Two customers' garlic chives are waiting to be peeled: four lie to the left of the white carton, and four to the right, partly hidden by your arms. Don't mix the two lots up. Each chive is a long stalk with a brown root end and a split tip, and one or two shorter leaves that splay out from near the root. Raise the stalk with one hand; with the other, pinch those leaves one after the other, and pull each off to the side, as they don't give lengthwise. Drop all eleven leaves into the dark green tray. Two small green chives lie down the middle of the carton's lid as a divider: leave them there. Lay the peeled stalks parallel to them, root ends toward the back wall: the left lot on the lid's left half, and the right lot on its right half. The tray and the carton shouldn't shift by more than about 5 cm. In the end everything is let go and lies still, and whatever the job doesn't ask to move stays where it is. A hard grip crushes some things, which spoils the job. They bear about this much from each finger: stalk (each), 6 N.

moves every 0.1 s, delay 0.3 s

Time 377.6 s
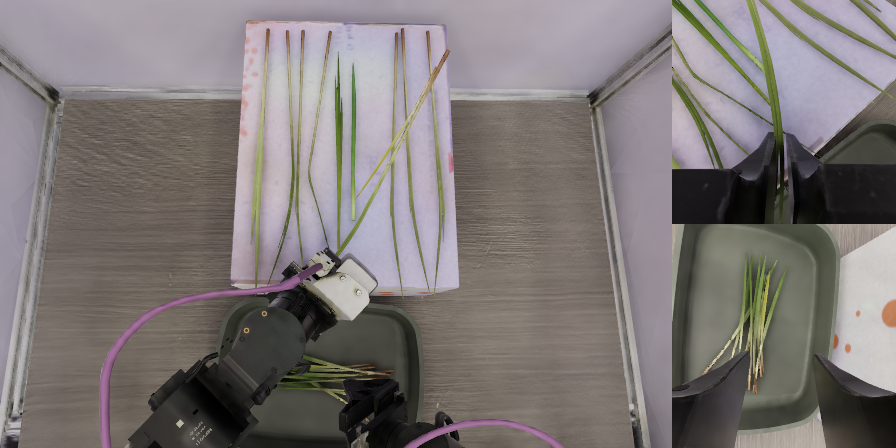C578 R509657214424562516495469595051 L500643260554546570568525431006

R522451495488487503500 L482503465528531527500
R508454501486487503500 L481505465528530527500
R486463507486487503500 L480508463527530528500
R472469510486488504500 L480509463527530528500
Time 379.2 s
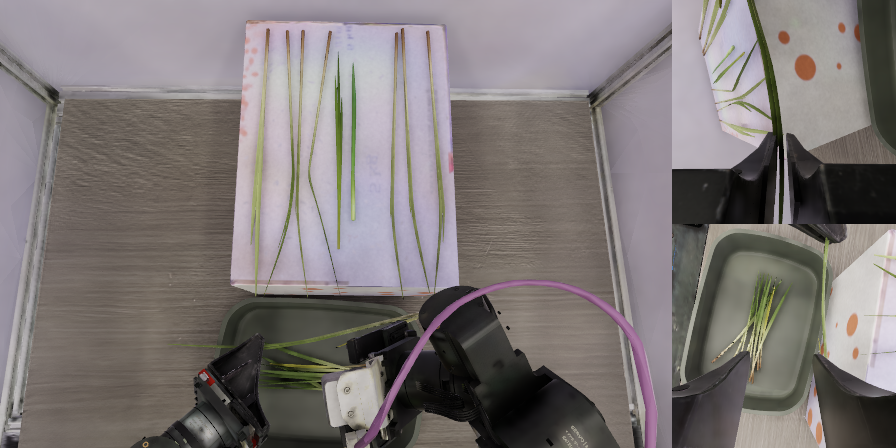C578 R506642227421561491483492598051 L480647235567549556479585452006

R495493498504499505500 L504503495499503500500
R495491499504499505500 L504501498
R495490500504499504500 L503501499
R495490500504499504500 L502501500
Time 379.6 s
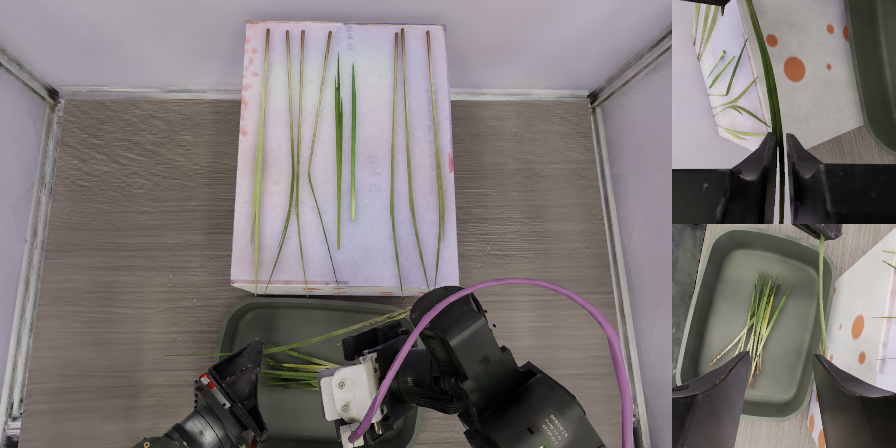C578 R506644226421561491483492598051 L480648234568549554477585452006

R496490499504499504500
R496490500504499504500
R496491500503499504500
R497493500502500503500
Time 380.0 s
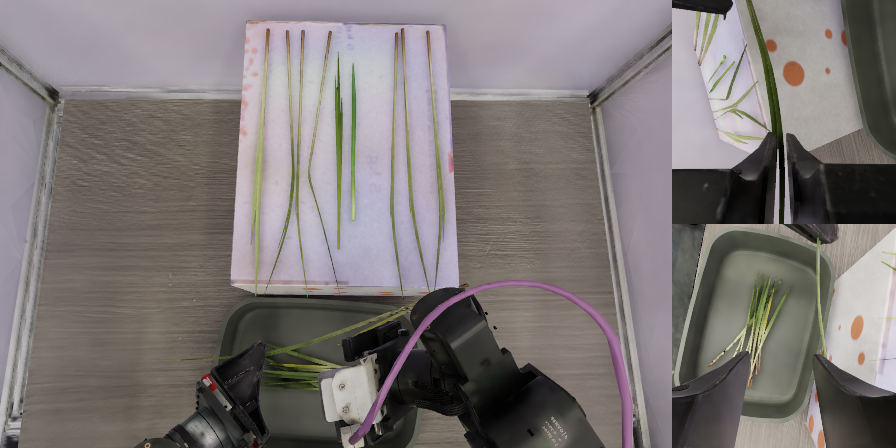C578 R505644226421560491483492598051 L481648233569550553476584452006

R498496499
R500500497 L496498503
R502503496 L496497503
R502504496497500499500 L496497503
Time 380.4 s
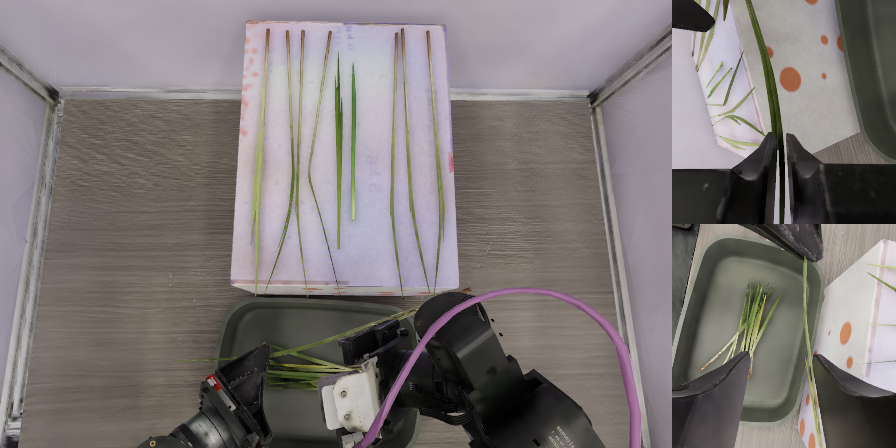C578 R504641227419558494483486597051 L482649232570550551475584452006

R502504496 L496497503
R502502496 L496497503
R502501497 L496497503
R502501497 L497497503
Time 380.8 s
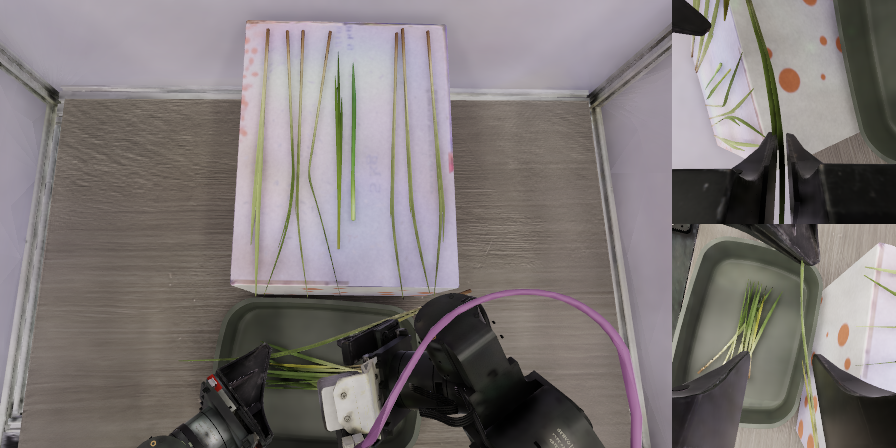C578 R504641227419558494483486598051 L482649232570550551475584451006

R502501498 L498497502
R501501498 L499497501
L499497501
L499497501
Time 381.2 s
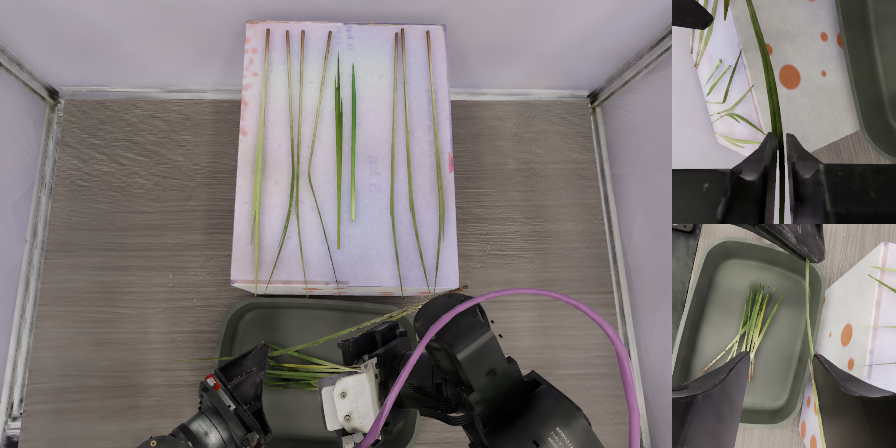C578 R504642226419558493483487598051 L481649233569551552475584452006

L500497500
L501497499
L501498500
L500498500
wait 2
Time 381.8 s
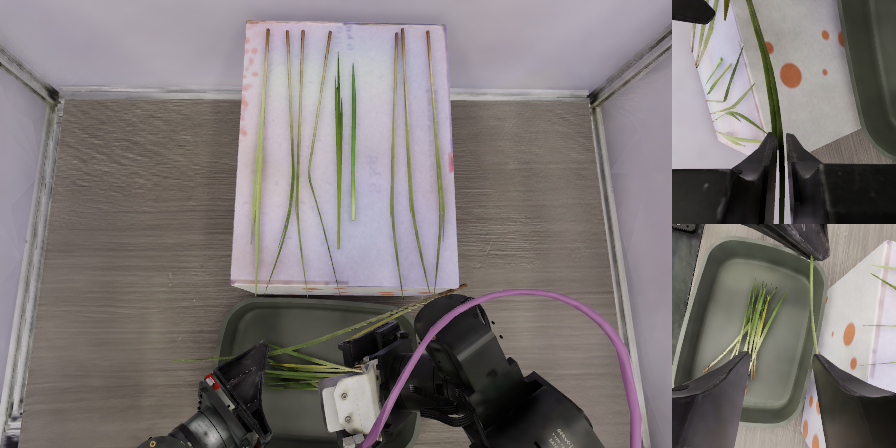C578 R504642226419558493483488598051 L481649233568550553475584452006

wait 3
R501493500 L500500499500503498500
R503486499 L499499498500505497500
R503484499 L498500496501512492500
R502481501 L499502493501518489500
R500490503 L501507490501522488500
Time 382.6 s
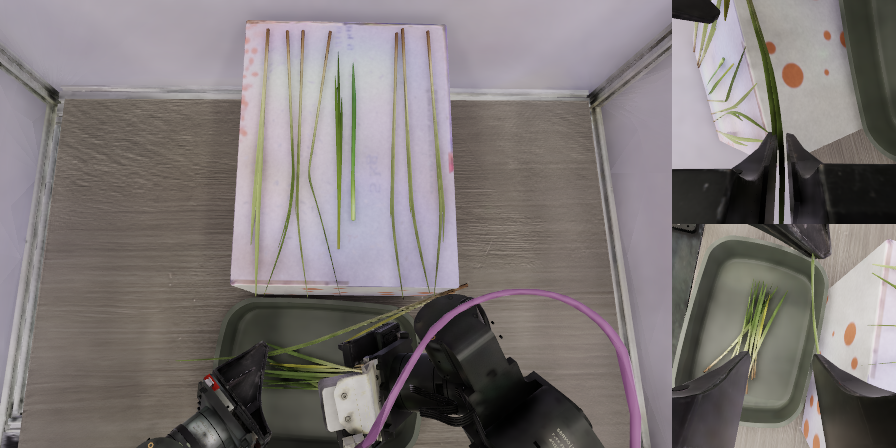C578 R505641225419558492483489598051 L480647233570548552477585452006

R499498503 L507509487501526487500
R498505505 L512508487501523490500
R497509506 L513506488501519493500
R497511506 L512504489501514495500
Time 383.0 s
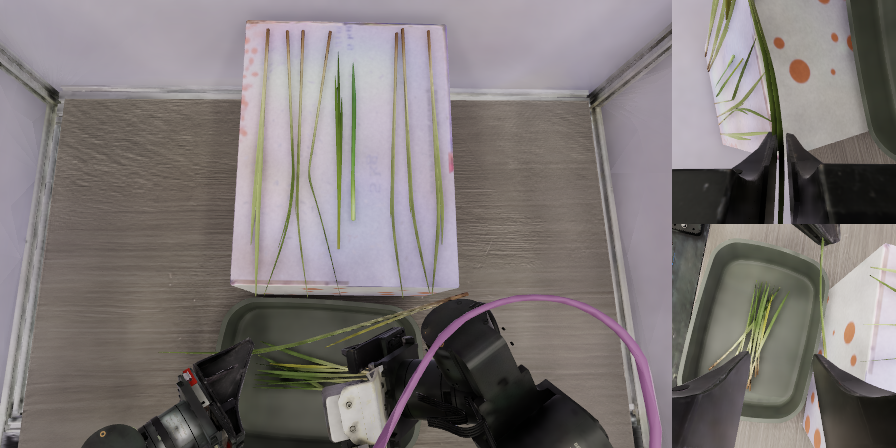C578 R505638225419558492483489598051 L476647233580540544481587455006

R496508507 L511506491500510497500
R496504507 L510505492500509497500
R496502507 L510504493501508497500
R496501507 L509503494501507498500
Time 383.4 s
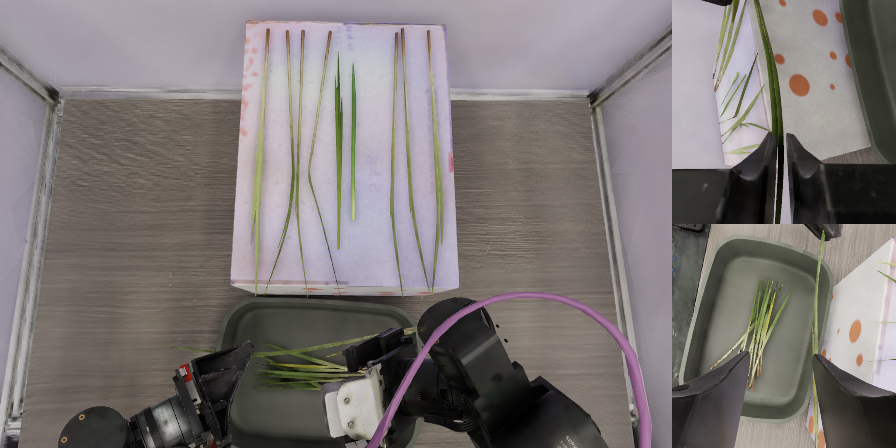C578 R505641224420559491483490598051 L477648233584537539481588457006

R496500506 L507501496501505498500
R496499506 L502504499
R497499506 L499508500498499502500
R497499505 L498509501497498502500
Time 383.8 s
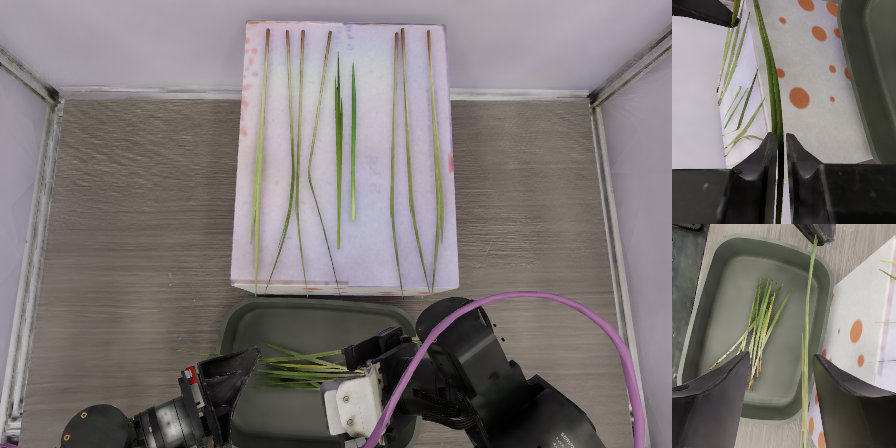C578 R505642225419559492483490598051 L480646231589533532481590461006

R498500504 L497507501498497502500
R498501503 L497506501498497502500
R499501502 L497504501498498502500
R500502501 L497503501499498502500
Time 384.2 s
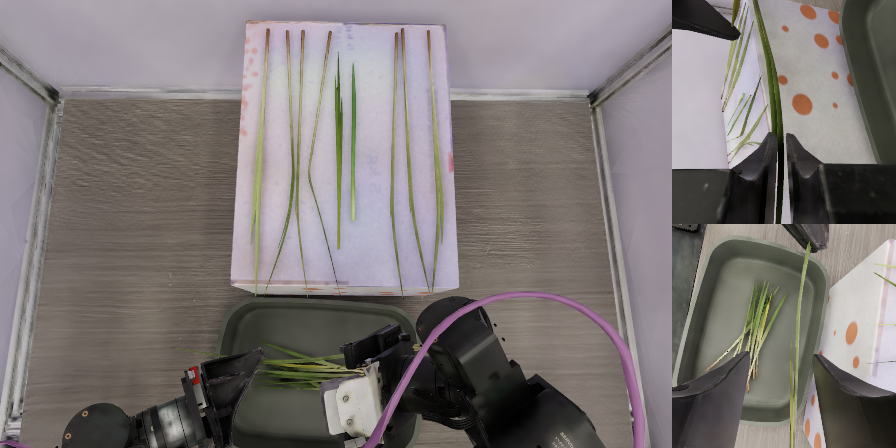C578 R505641226419558493483488598051 L480647230589533531481590460006

R500502501 L497503501
R500502501 L498502501
R500502501
R500502501
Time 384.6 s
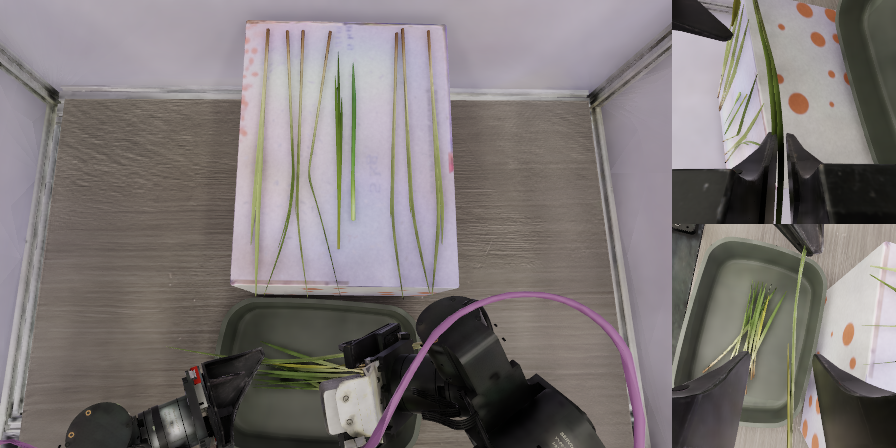C578 R504641226419558493483487598051 L479648231588534532480589459006

hold
L500498500
L500497500
L500497500
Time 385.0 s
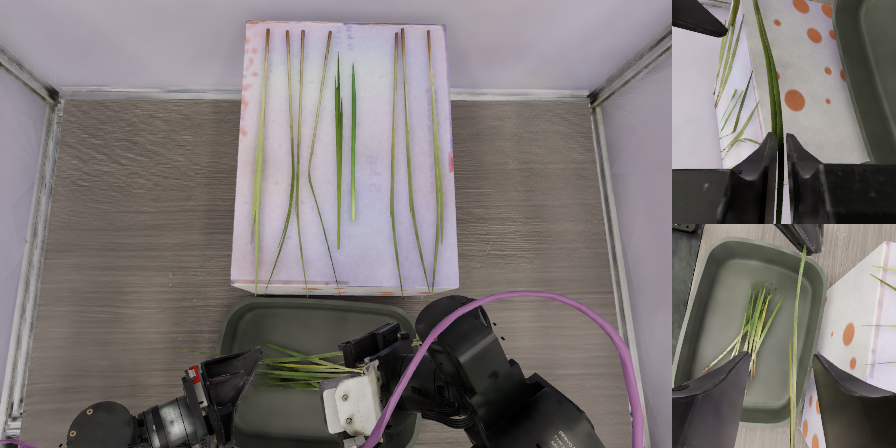C578 R504641226419558493483488598051 L479649231588536533480589458006

L500497500
L500497500
L501497500
R501502502500500500473 L500497500
R502505504500500500473 L500497500
R502507506500500500479 L501497500
R502509506 L500497500
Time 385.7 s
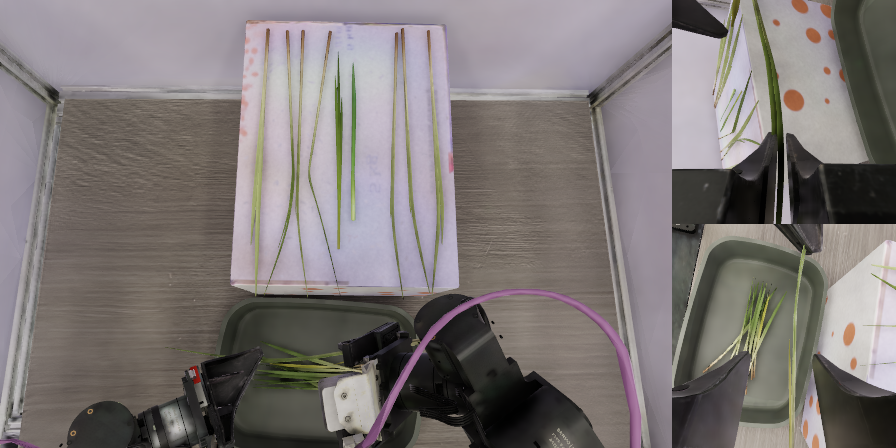C578 R504642226419558493483488598045 L479649231588536533479589458006

R502510507 L500497500
R502509506 L501497500
R500505505 L500497500
R500503503 L500498500
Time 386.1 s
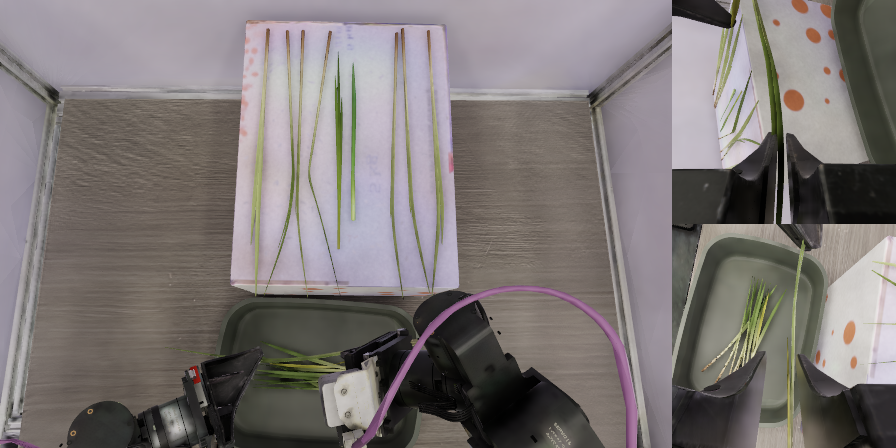C578 R505644227419559493483489598024 L479649231588536533480589458006

R499501502
hold
hold
R499500502500499501482
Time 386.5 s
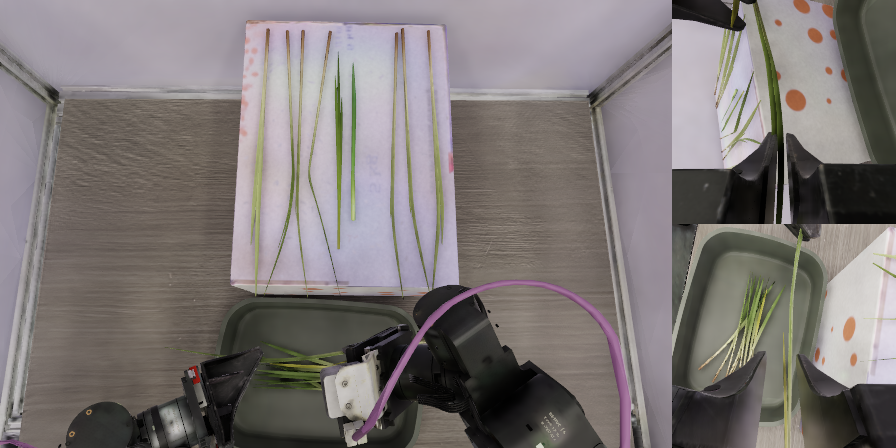C578 R505645228419559493483488598024 L479649231588535533480589459005

R499500503500499501482
R499500502500499501487
hold
hold
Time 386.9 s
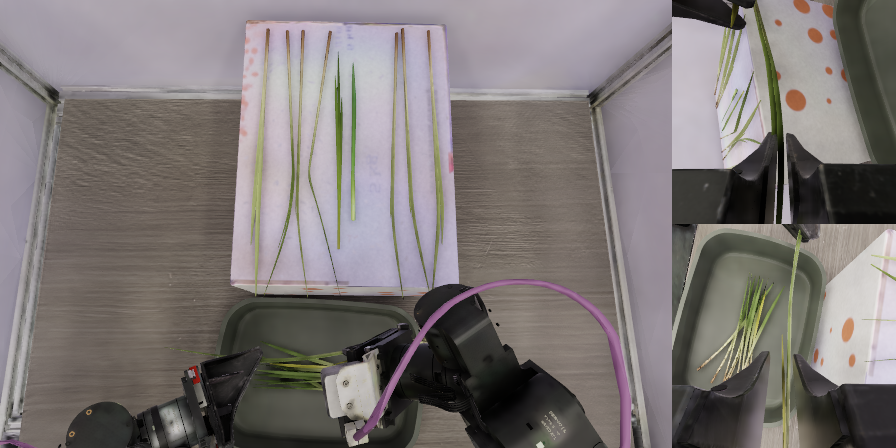C578 R505645228419558492482488598005 L479649231588535533480589459006

hold
R501493499500500503507
R501488498499499506500
R511475489502501504500
R520463480505504502500
R524477462514511496500 L502498501493500498500
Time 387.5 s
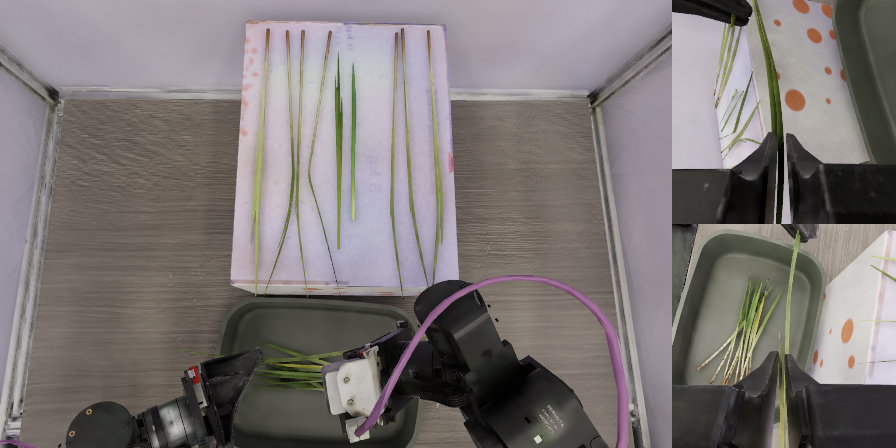C578 R505645229418557491482489598005 L479649231588535533479589459006

R526493446522518491500 L502496503487498497500
R511527454521520489500 L503495506475496496500
R490547479518521490500 L504497505465496494500
R470559517515522494500 L506501502456497493500
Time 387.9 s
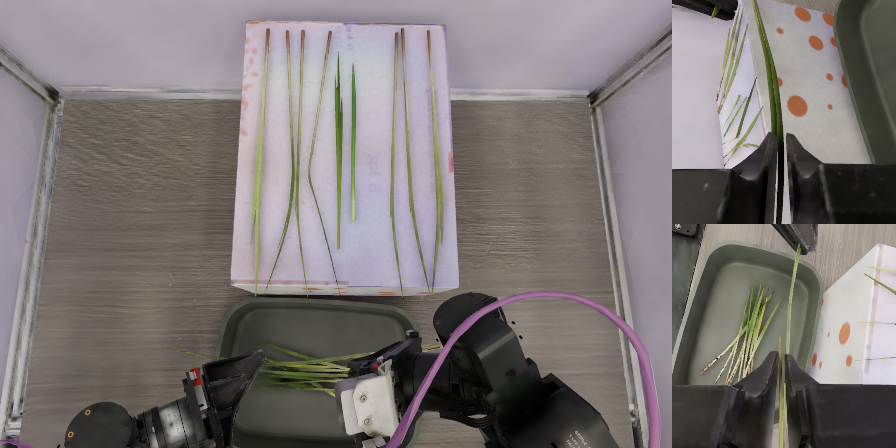C578 R509642215419558500484478596005 L481646231589534530481588457006

R458566534512522495500 L506504498451498492500
R454562534513520498500 L507504494449498492500
R452549531516518502500 L507503492448498492500
R449541529517516506500 L507504490452499492500
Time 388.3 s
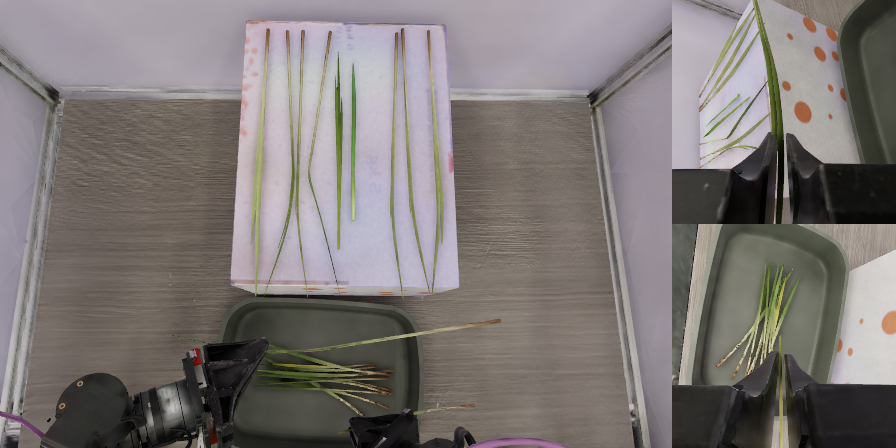C578 R503665209428569512488472595005 L483641235591535522489572431005

R449542527516515506500 L506504489455499493500
R454537525514515506500 L504506488462499495500
R457530523514514506500 L503504489468500496500
R465516520512512508500 L501505490477500497500
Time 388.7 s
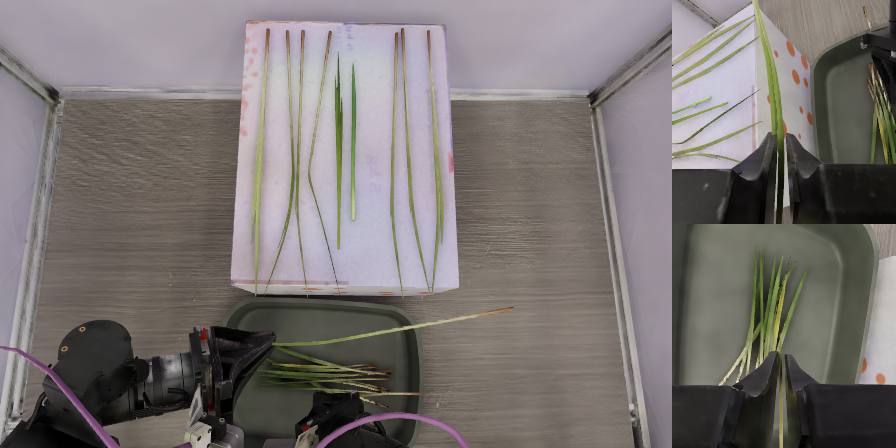C578 R491684212433571521493465593005 L485639236593534511494546411005

R472507518511511508500 L500506491483500499500
R483496515508509508500 L499507492487500500500
R489490512507508507500 L499507493490500500500
R494487509505506506500 L499507495491500500500
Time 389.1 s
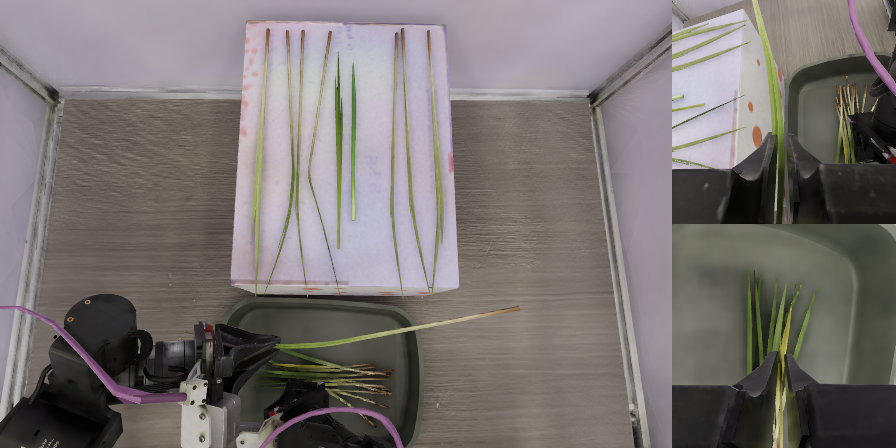C578 R481698216435569531498457590005 L486638235595532505496528404005

R496489507504506504500 L499508495492500500500
R498491506504505503500 L499508496493500501500
R498492505503505503500 L499507497495500501500
R498492504503504503500 L499506498496500501500
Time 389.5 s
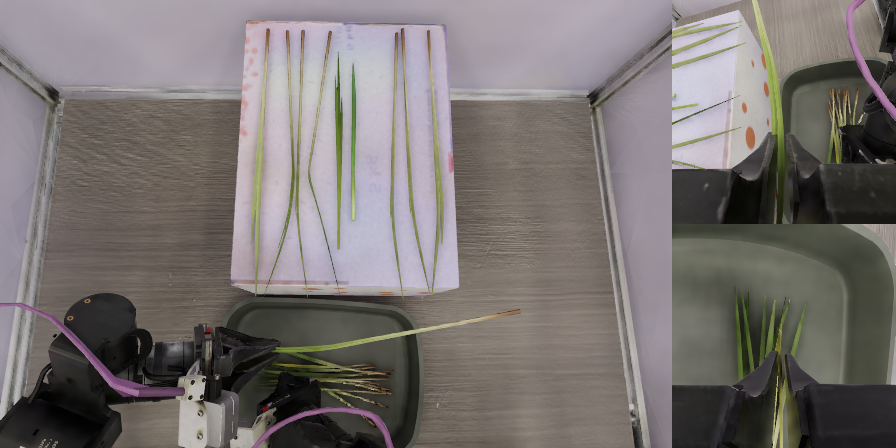C578 R479697217433566534501455589005 L486638234595532503496523403005

R499494503502503502500 L500503499
R499495502
R500497501
R500497500
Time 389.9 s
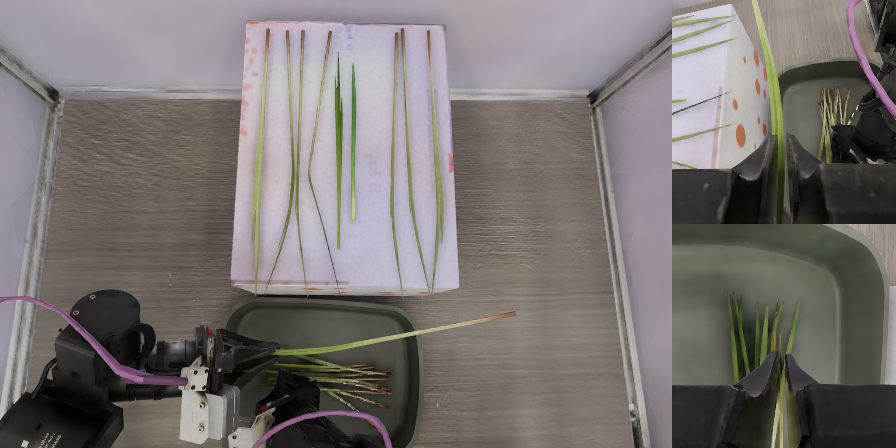C578 R478696218433564538505453588005 L485640233594533502496519402005

R499498500
R499498500
R499498499
R499498499
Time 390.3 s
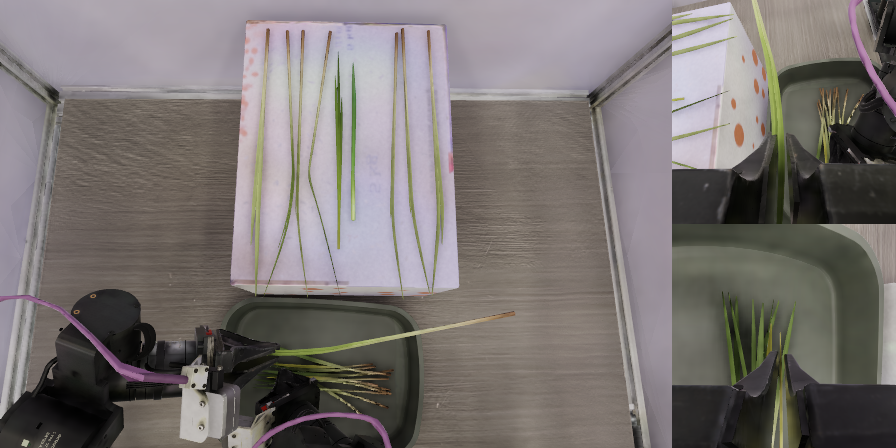C578 R478696219434564539506453588005 L485640233594533502496519402005

R499498500
R499498500
R499498500
R499498499
R499498500
R499496500500500501517 L510497510500493499500
R499495500500500500517 L519495519500486498500
R500480500500500500514 L535491536500474497500
R500466500 L546486548500465496500
R507456500 L550480559501456495500
R515453500 L548480567500450494500
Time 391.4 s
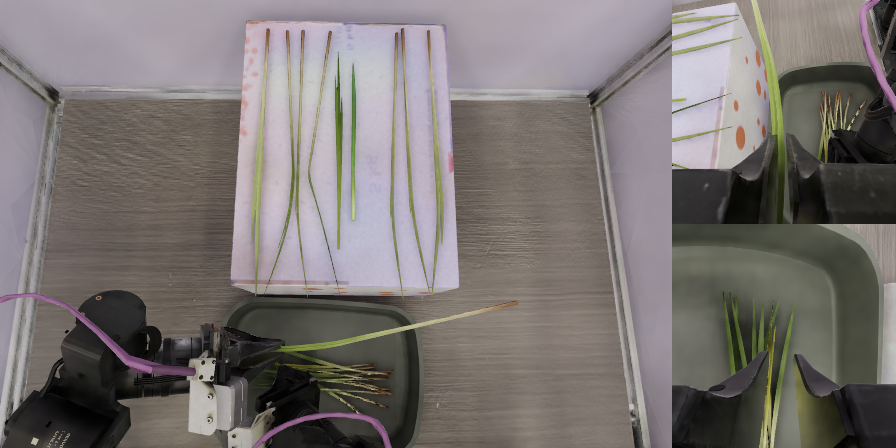C578 R479696219434564539506453588021 L490641235594533507502516401005

R525460499 L541480568501446494500
R531468500499500496500 L534472566504444492500
R527477502498500495500 L525470559506443491500
R523483502498500495500 L518472554506443491500
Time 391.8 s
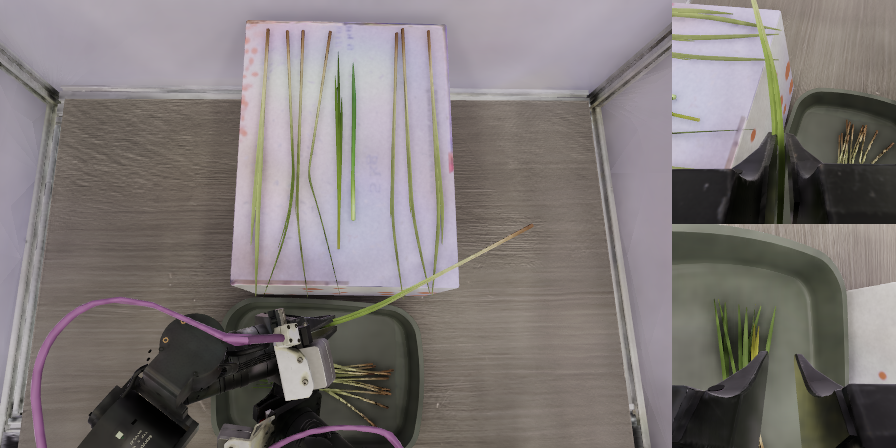C578 R481679218431560540508452587021 L509643248584538539538512408005

R515493501498499495500 L511476548506443491500
R509499500499499495500 L506478542506443491500
R506502501499499496500 L500485540504443492500
R504501502 L495493539503444493500
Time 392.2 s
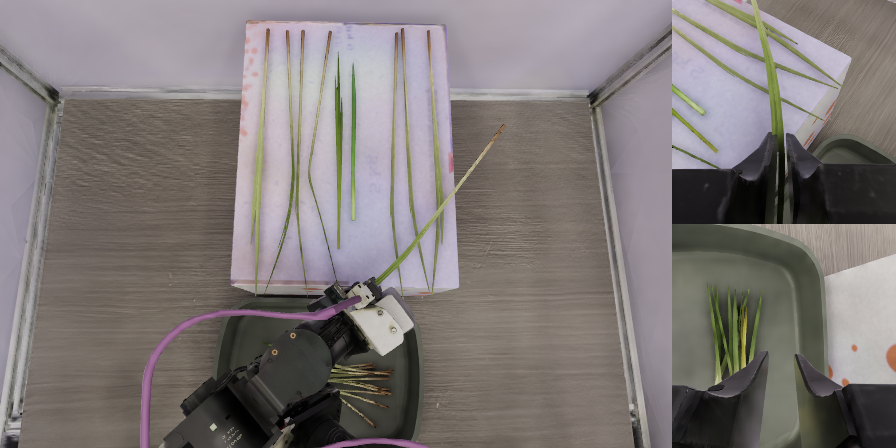C578 R487673218431561540508452588021 L520643260560537572573513433005

R503499503 L488505544500455495500
R502499503 L481518546498466497500
R501499503 L478518539498478499500
R500499502 L479510534499484499500
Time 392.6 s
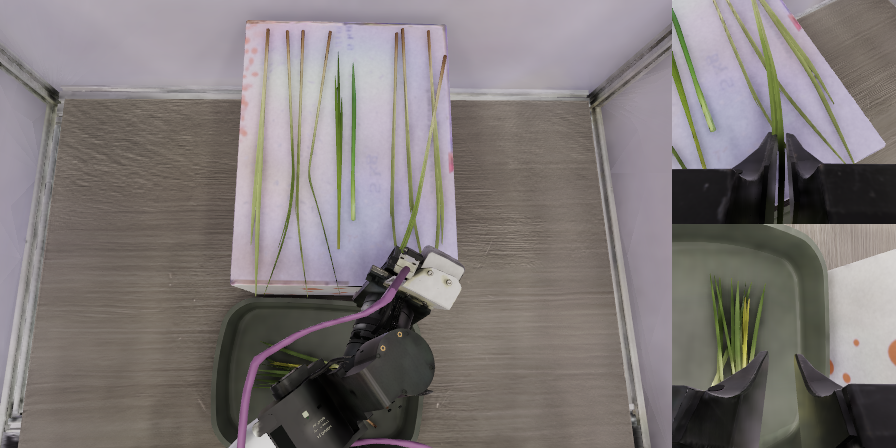C578 R488674218432563539507453588021 L526644270530534589593509465005

L481499523501488499500
L485498514501491500500
L486498507501492501500
L486497506501492502500
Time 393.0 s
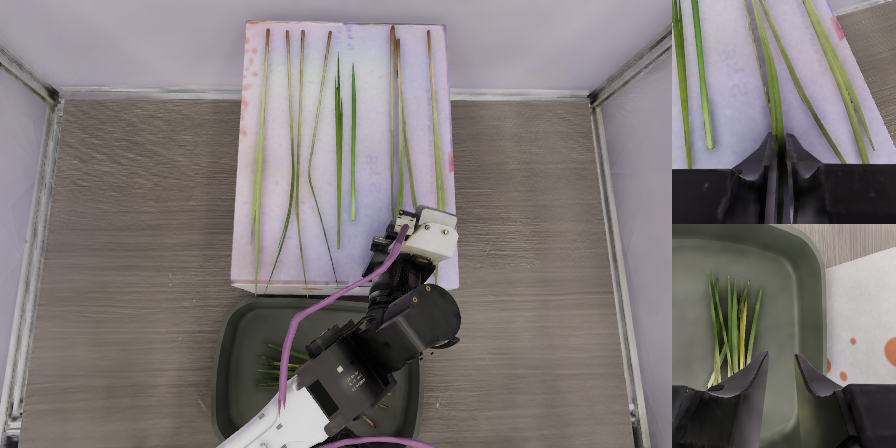C578 R488673218433563539506453588021 L524650280519538591597507477006

L487497506501493502500
L486497506501493502500
L486497506502493502500
L488498505502494502500
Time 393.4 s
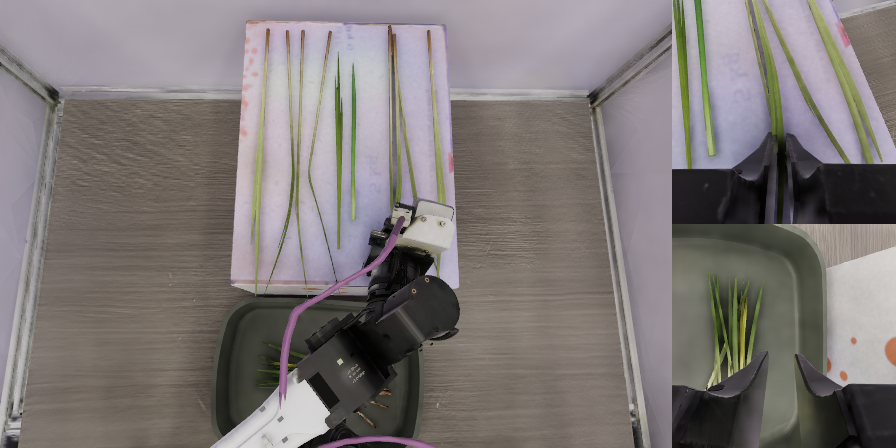C578 R488673218433563539506453588021 L524650280519538591597506477006

L490498504502495502500
L492499503501496501500
L495499503
L497500502
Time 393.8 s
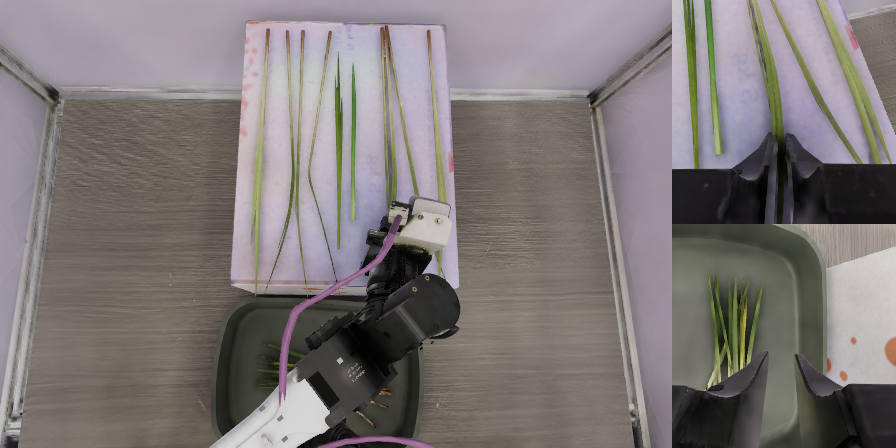C578 R488673218433563539506453588021 L522649281514537592598507482005

hold
L505499498
L511497495501504498500
L511496496501504498500
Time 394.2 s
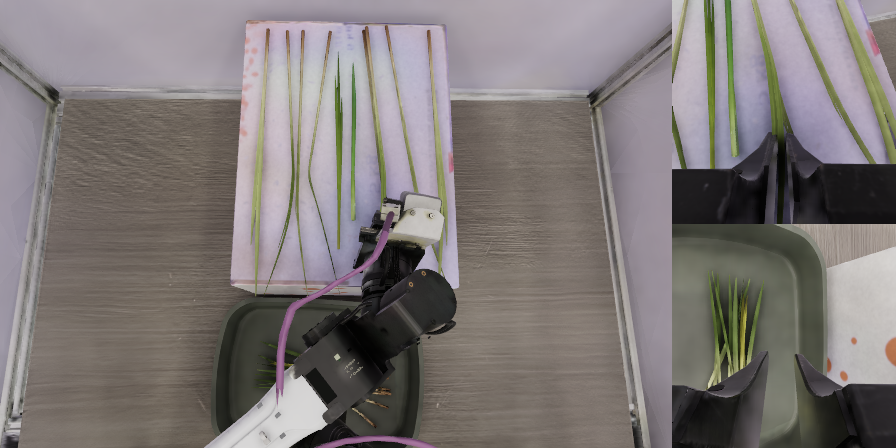C578 R488674218433564539506453588021 L518650283508538592599510487005

L510496496501504498500
L510496496501504498500
L509495492499504498500
L506494489497504499500
L503493488496507499500
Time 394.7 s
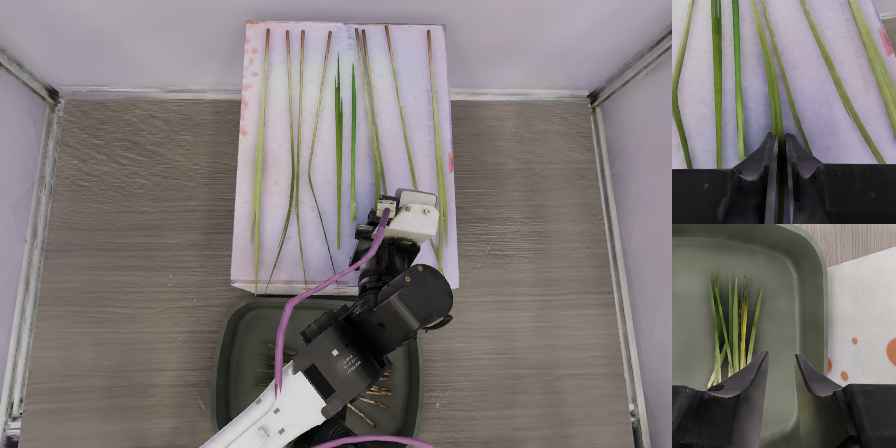C578 R488674218433564539506453588021 L518650283509538592599510487005

L500493489496509500500
L499492490497512500500
L497492491498514500500
L494492493498515500500
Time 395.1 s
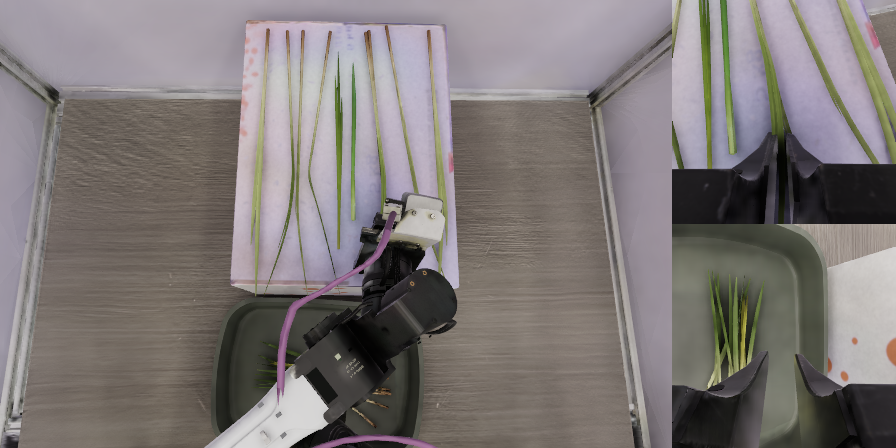C578 R488674218433564539506453588021 L521651281514540591598509482005

L495491496499516499500
L495491498500513499500
L496491498500511499500
L497491498500507499500
